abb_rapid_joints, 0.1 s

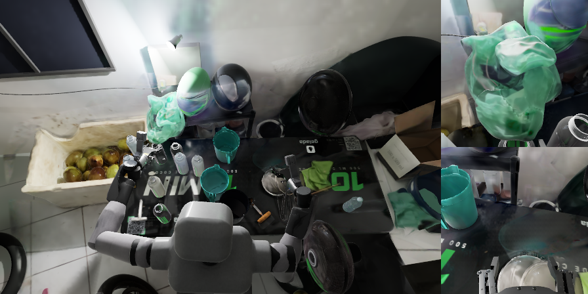R joints -6 16 24 -116 -12 53 49, 468 -325 243, 79 20 -58, 26 -96 1, 70. L joints -17 51 23 -87 -54 31 1, 584 366 199, 81 -13 -58, -17 -99 0, 66. Camera -93 -30 1448, 48 2 -87, 4 -100 0
T_ROB_R: MoveAbsJ [-5.9,15.7,24.4,-116.4,-11.9,52.9,49.4], vmax, fine, tool0;
T_ROB_R: g_MoveTo 70.4;
T_ROB_L: MoveAbsJ [-16.9,51.3,22.6,-86.6,-53.9,31.4,0.5], vmax, fine, tool0;
T_ROB_L: g_MoveTo 66.2;

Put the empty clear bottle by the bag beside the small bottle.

T_ROB_L: MoveAbsJ [-18.1,50.3,23.5,-85.3,-53.2,31.4,0.3], vmax, fine, tool0;
T_ROB_L: g_MoveTo 25.8;
